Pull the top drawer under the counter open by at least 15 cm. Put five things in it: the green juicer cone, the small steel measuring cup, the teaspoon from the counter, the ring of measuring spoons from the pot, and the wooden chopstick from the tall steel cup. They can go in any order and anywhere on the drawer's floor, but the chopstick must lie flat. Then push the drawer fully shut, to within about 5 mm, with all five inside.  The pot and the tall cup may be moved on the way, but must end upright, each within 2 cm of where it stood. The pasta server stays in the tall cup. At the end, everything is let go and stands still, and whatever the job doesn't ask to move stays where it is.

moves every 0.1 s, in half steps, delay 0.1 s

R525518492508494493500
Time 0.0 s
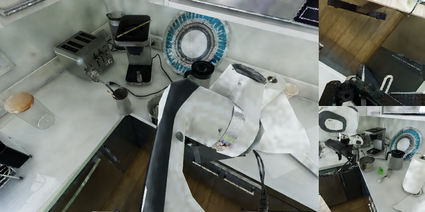C556 R515632293472595487406470482088e490557192

R547534484514488486500
R549536480514488486500
R558542469518484484492
R563544466524482483492
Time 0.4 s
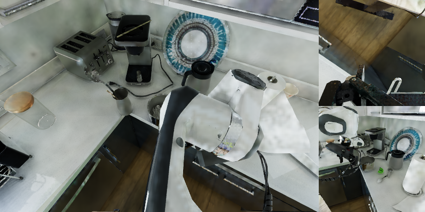C556 R521636293478597489406476478087e490557190

R568548463526480480494
R569552458528480478496
R569552458528478478500
R565552460528478478500
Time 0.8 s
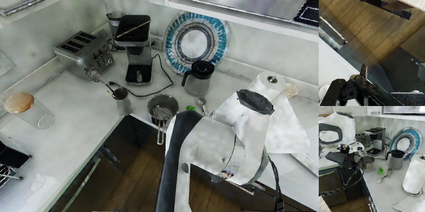C556 R532644290488599497406488468078e489559184

R567552461529476480495
R567552461530476478495
R566550463528476478500
R564550465529478477496
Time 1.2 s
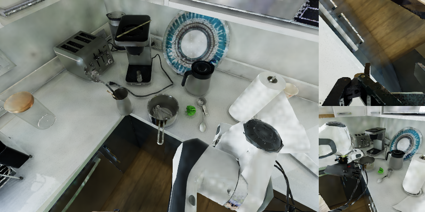C556 R543652285498600508409502458070e488562176

R563550466529476477500
R562548468528476478500
R562548468528476478495
R565548467529476477495
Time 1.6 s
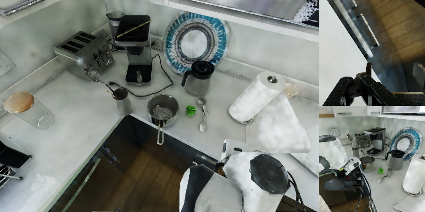C556 R554660281507598521415517450066e487564171

R563546469526478477500
R563546469526478477495
R565548470526476477495
R567548471524478476500
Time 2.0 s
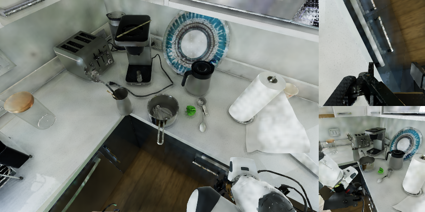C556 R565668277515593534423533445058e488566168

R569552471524478476500
R570554474523478475500
R569554478522478476500
R572554478520476475491e593534480
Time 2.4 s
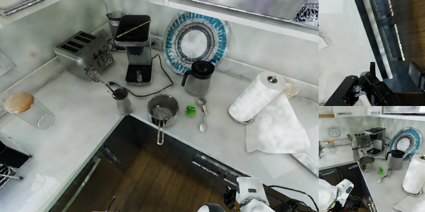C556 R575675272521585548433548444056e494567167

R574552478520476475491
R576548479522478476493
R580544480524478476500
R582542484527476476500
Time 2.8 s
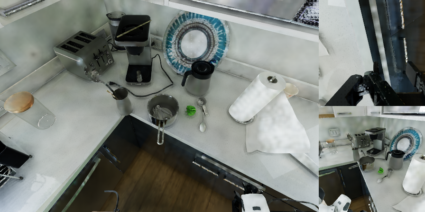C556 R586685267525578557444560443047e507573164

R578540489529476477500
R579542494530476478491
R580544500533476478491
R582548504536476478493
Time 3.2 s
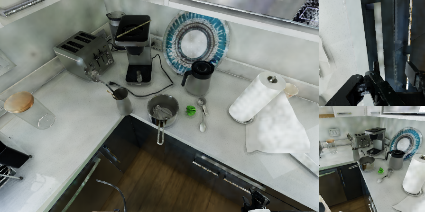C556 R596692262527570565457570443041e517587154

R574556529532480482500
R568562552528484487500
R560564572524486489500
R550560581515488491500
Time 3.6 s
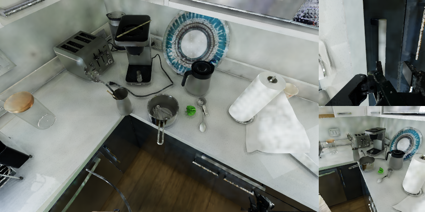C556 R605700263527560575467579448038e524608144

R547554579511492493500
R543546568505496494500
R539540557503500493500
R531526535502502494500
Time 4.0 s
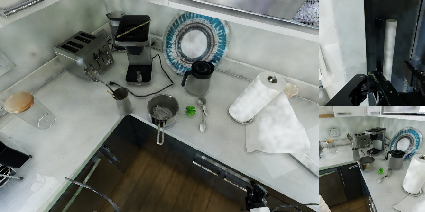C556 R610707274524557579471582450038e535619148

R523516516
R519506502503504497463
R518502494504504498463
R515502494504504498465e498520493
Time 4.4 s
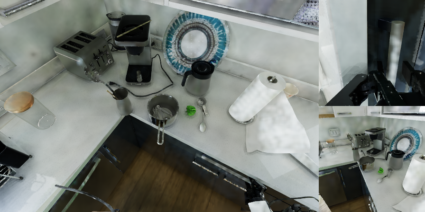C556 R611710278524557579472582450030e540620152

R514502496504504498476
R512504494503502500485
R512504494503502500485
R512504494503502500485
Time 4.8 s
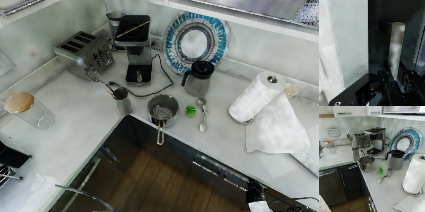C556 R612710278525556579472582451016e540621152

R512504494
R512504494
R512504494
R512504494
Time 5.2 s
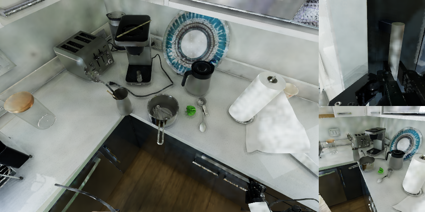C556 R612710278525555580472583452016e540623151

R502504476
R490504458
R475504432493502502490
R461504407489500504490
R463506412489500504490
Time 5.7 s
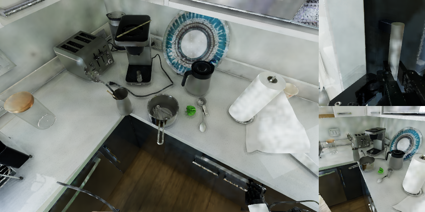C556 R610710276525554580472583453016e537624149

R456506398485500506490
R453506393480500509490
R460506403478500508490
R455506397474500510490
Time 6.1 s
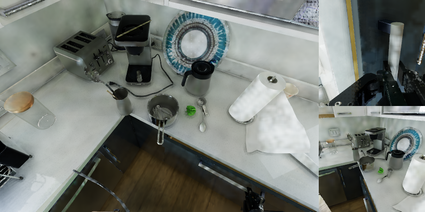C556 R605710267525555579470582452016e528623142

R452506390471498510490
R458506399471498510490
R453506393471498510490
R448506386470498512490
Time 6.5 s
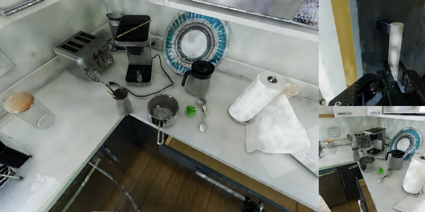C556 R599710257523561576467578447017e519618138

R455506397472498509490
R455506397472500509490
R458506402472500509490
R461506407474498510490
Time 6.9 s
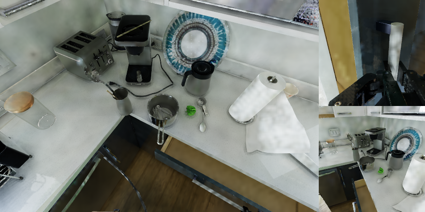C556 R594710247520567572464573442016e509612135

R465506416475498508490e441434509
R469506424478498508490
R474506433479500507490
R479506440482500506490
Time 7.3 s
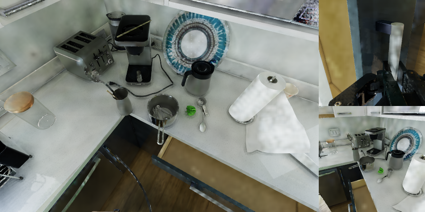C556 R590710240518571568463569438016e501609134

R481506444482500506490
R483506445483498505490
R483506445483498505490
R483506445483498505490
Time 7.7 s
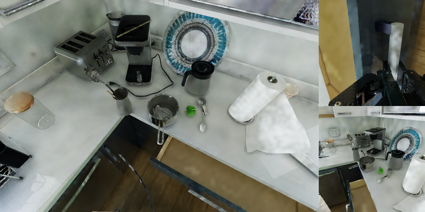C556 R588710237517572567462567437016e498607134

R484506449483498505490
R488506454483498505490
R490506458483500505490
R492506463485500503490
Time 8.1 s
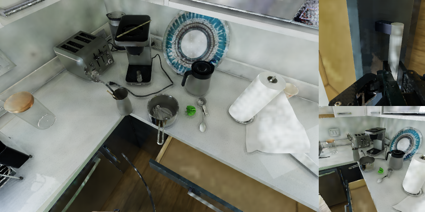C556 R587710235517573566462567436016e496607134

R492506463486500504490
R493506464486500504490
R493506464486500504490
R493506464486500504490
R493506464486500504490
R493506464486500504521
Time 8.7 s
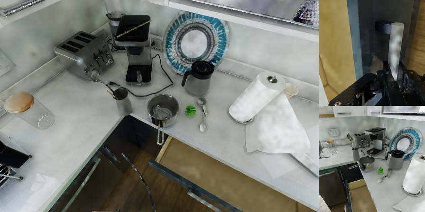C556 R587710235517574566462566436016e495606134

R493506464486500504521
R493506464486500504521
R486504476488498506511
R478504492491496505500
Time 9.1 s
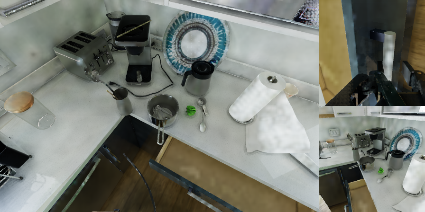C556 R588710230519575563461565434036e495604135

R479504504495494506500
R481506505496496505500
R483508505
R485508506
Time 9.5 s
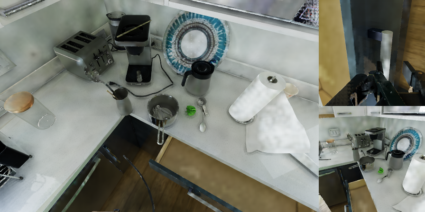C556 R588709229517578561461562432037e495601136

R486508504
R485508506
R488508506
R485482506
R483454505
R486412512
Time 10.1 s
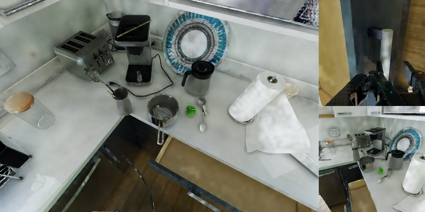C556 R586709230515578560461561431037e494600137

R492376517500500497500
R489390540497498497500
R482416560494498498500
R479444581493496499500
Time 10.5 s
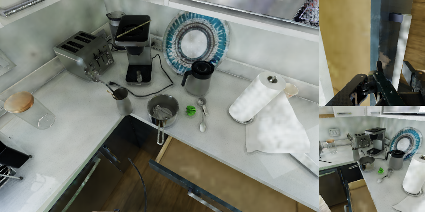C556 R584694233514580559462559429037e486595139

R487466564
R491472569493498499507
R495474573494498498507
R494470587493498497506e555468531
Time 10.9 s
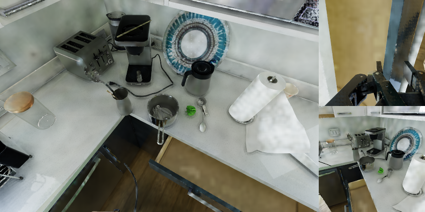C556 R579690243510583555464554424041e488589143

R501474572497500495500e547478522
R503474577495500493500
R503472579495498493500
R500468592493498492500
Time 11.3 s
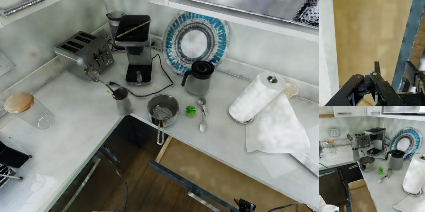C556 R575689253507586551466550420044e495584147

R505470576496498492500
R506470579496498492507
R506468582496498492507
R507464593496498492505
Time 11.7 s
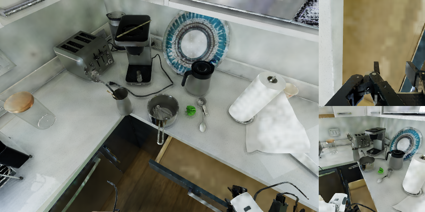C556 R571687264505589546469545416048e501578154

R513464577498500493500
R512464584498500493500
R511462588498498493500e547478553
R507460600497498495500e552478560
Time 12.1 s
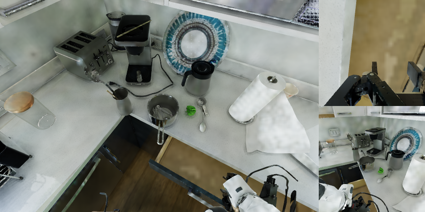C556 R568686273504591541472540413051e507574162

R509462584
R508462586498498496506
R505462589495498496506
R502460599494496498505
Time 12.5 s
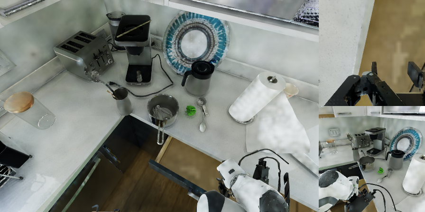C556 R565684284504593537475537410054e512570171

R506462582
R505462586495498496500
R504460591495498496500
R498458601494496498500
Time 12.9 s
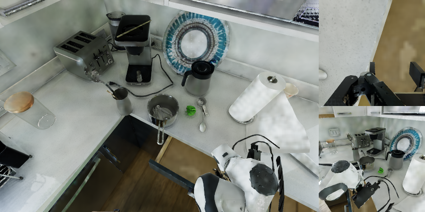C556 R562682295503595532478532408057e516567180

R504462585
R503462589497498497507
R503464592496498499507
R501462601493498499505
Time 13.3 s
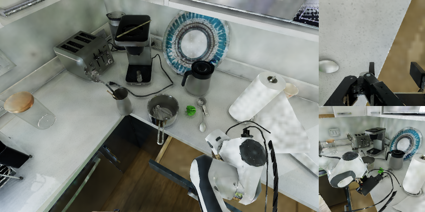C556 R559679306503596527481527405061e518564191

R506466585
R505464589497498497500
R503464592496498499500
R500464602494496501500
